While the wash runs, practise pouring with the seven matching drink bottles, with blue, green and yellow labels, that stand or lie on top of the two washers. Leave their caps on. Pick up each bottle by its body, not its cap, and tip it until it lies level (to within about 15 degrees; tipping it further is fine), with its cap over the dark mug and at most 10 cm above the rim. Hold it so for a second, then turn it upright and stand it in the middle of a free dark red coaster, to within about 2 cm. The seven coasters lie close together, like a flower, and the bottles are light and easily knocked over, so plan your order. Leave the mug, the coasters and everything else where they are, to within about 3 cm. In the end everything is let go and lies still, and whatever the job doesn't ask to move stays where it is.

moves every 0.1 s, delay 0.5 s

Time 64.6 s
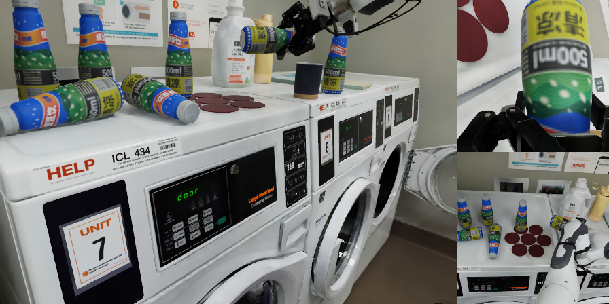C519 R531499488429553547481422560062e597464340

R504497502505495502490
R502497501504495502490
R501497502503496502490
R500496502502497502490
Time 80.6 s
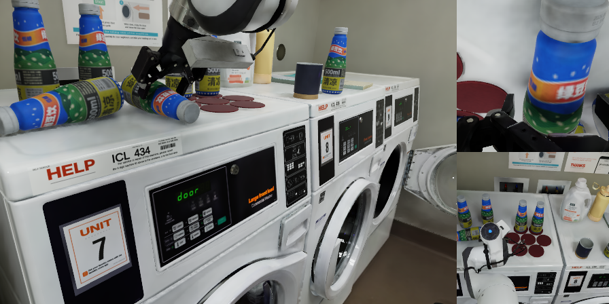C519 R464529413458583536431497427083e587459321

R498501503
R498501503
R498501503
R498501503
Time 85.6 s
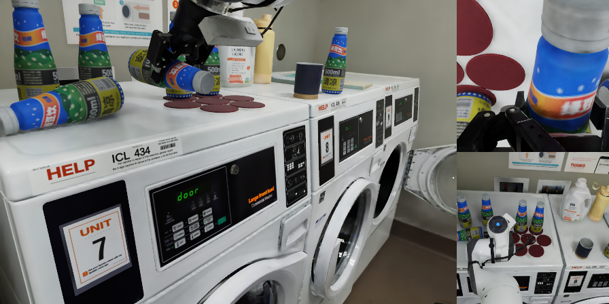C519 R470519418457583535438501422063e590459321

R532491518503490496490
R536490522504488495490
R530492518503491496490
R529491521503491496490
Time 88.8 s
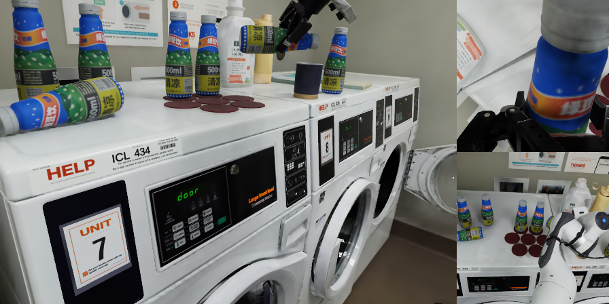C519 R531500478450580533510542410063e594465342

R500501519
R500501519501498499490
R500502518501498499490
R500503518501497499490
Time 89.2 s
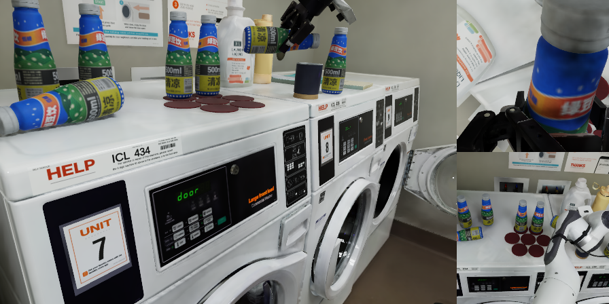C519 R533500484450580533514545412063e593469347

R500503515
R499503513
R498502511
R498502509
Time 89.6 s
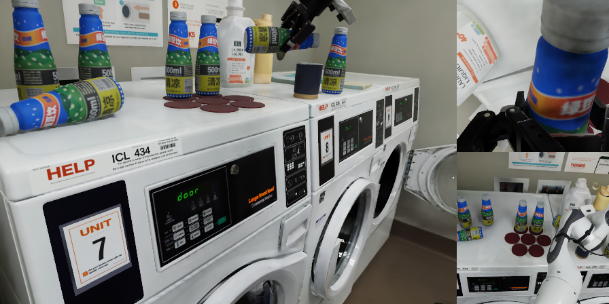C519 R534499488449579533516547413063e593471351

R498502508
R498503508
R499502508
R498499507
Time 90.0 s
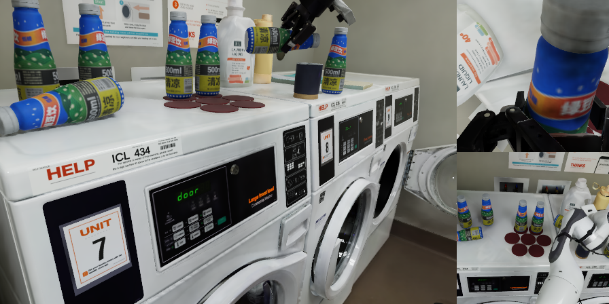C519 R534499490449579533518548414063e593473353

R498496504
R498494502
R499495499
R500497499
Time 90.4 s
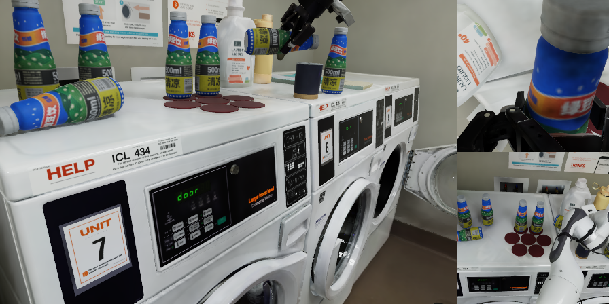C519 R534501490449580532519547414063e593474354

R501499498
R501501498
R501501498
R501501498
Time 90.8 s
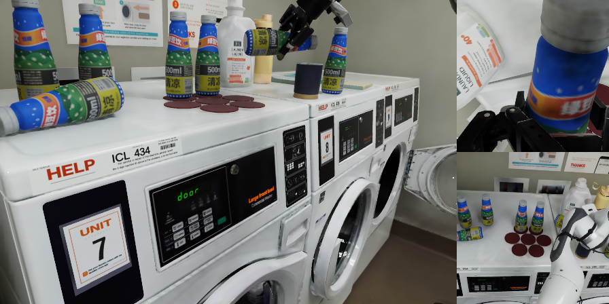C519 R534500492449580532520547414063e592476356

R501501498
R501501498
R501501498
R501501498
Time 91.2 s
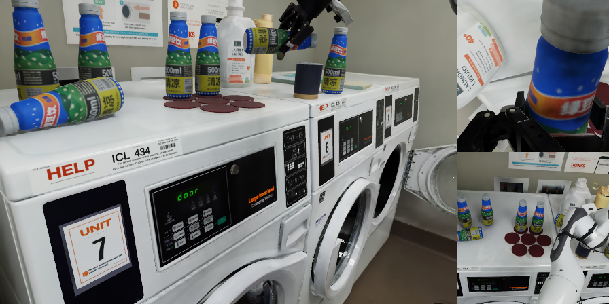C519 R534500492449580533519547414063e592476356

R501501498
R501501498
hold
hold
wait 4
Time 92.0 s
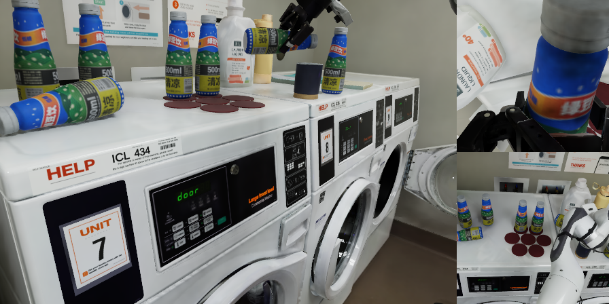C519 R534500492449580532519547414063e592476356

hold
hold
hold
hold
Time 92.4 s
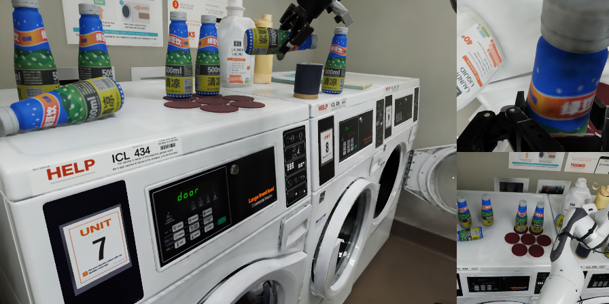C519 R534500492449580532518547414063e592476356

hold
hold
hold
R497499495502499496490
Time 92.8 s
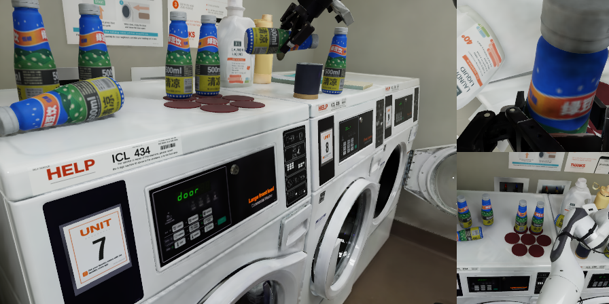C519 R534500492449580532518547413063e592475355

R494498489504498493490
R488496477506496486490
R484494467508494481490
R481493461509493477490
R481493458509494476490
R480495459509494476490
R480497461510495476490
R478499464510495476490
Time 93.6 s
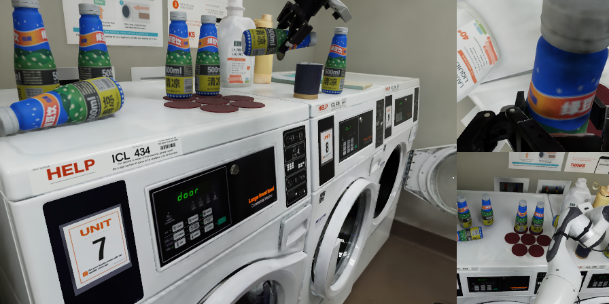C519 R532500488454583533525548416063e591473353

R476500466511495476490
R474500469511495476490
R472501471511495477490
R471501472511495477490
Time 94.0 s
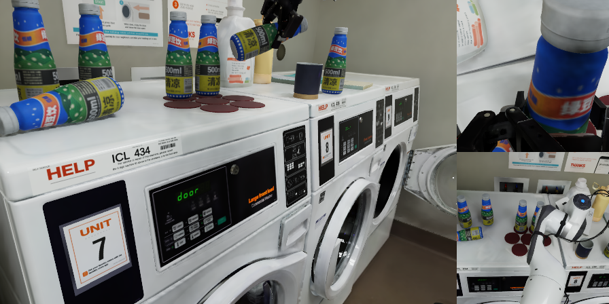C519 R524497476473588538544546423063e588468343

R470501473511496476490
R481500482508498483490
R478500484508499483490
R476501486509499482490
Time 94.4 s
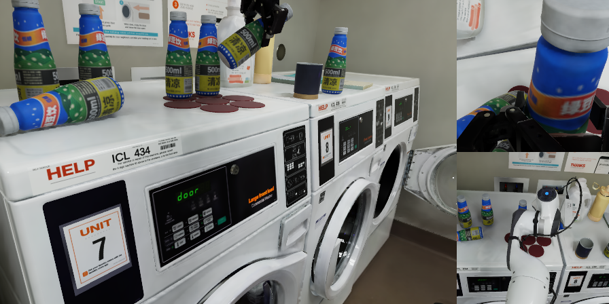C519 R514497465492588546561541433063e585465336

R481501492508500485490
R472502490509499484490
R467501491510499482490
R473498496509500485490
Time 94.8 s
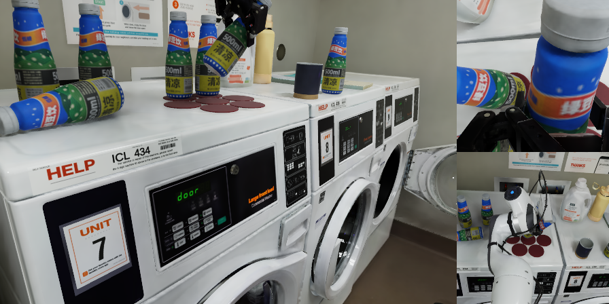C519 R505498455507583555574533442063e580465332

R466499495510501484490
R463499496511501483490
R469497499510501486490
R464499499511501485490
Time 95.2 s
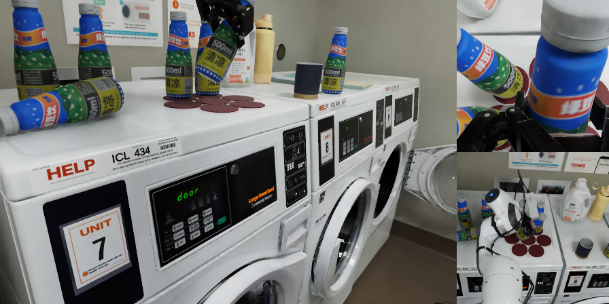C519 R498499450517577562582524447063e576466330

R463499500511501484490
R471497502510502487490
R470500502509501488490
R474501504508501488490
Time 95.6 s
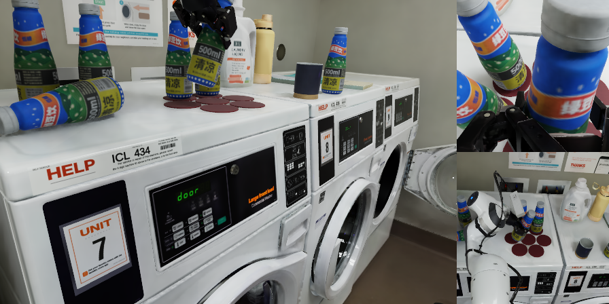C519 R490501445527568568587514452063e568470329

R480499505507501490490
R485500505506502493490
R488502505505502495490
R493502504504502496490
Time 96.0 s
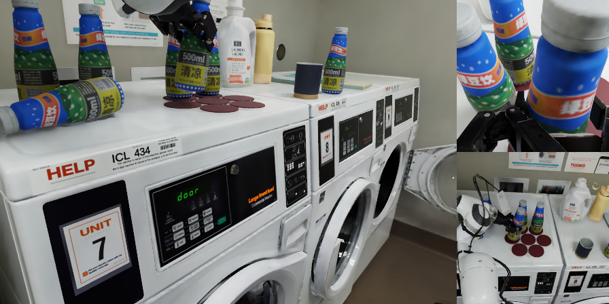C519 R481503442534558574589506454063e559477329

R495502504503502497490
R497500503503502498490
R497499503503502498490
R497500503503502499490
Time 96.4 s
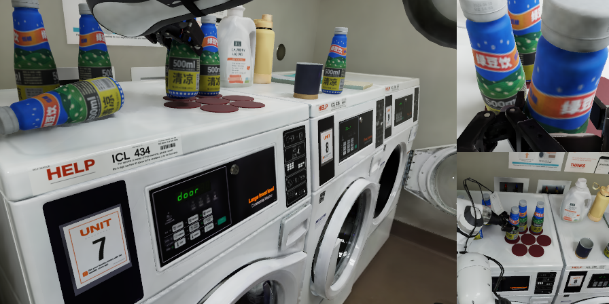C519 R476506442538552576589501455063e553483330

R498501503503502499490
R498502503503502499490
R498502503503502499490
R498502503503502499490
